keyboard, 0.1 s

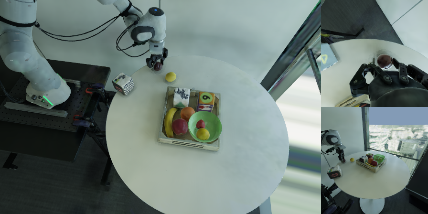R -13 848 790, 0 100 -1, 76 1 65, 68. Camera 874, 1 86 52, 100 -1 0

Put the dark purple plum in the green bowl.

> x41
